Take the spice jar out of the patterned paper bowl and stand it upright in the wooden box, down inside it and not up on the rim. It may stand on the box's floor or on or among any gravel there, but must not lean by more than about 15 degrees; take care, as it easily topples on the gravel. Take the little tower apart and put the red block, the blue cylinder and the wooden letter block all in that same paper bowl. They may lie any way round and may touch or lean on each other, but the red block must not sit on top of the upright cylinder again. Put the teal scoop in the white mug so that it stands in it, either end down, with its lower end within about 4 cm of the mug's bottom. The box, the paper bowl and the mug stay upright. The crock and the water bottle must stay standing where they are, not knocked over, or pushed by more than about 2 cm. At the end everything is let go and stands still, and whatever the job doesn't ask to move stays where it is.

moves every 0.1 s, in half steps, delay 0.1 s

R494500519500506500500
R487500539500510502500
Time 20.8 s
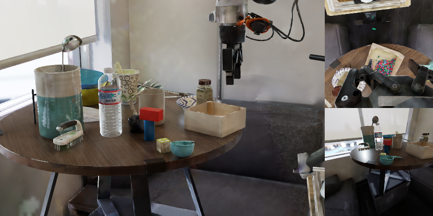C516 R550580595505600497466499406089e665506584

R475500579502520502500
R462500614502530504500
R451500645504538502495
R442498664504542502495
R435498672504544502494
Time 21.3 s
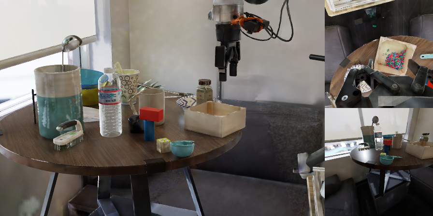C516 R546580610502600497453498412086e661504584

R433498675506544501500
R436498658506542499500
R441496644506538497500
R452496611504528498500
R459494584504522498500
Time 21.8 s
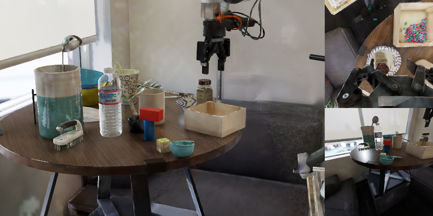C516 R538581637499600498433498426081e647501588

R471494555504514498500
R481494534506508497500
R488492523506504497500
R492492519
R493492517
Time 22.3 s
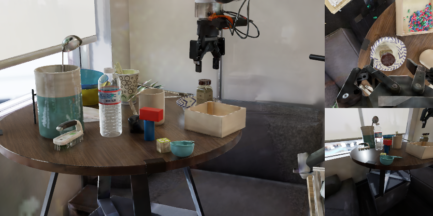C516 R534581644500600498428499431081e641500591

R493494515
R493496513
R495498509
R498500504
hold
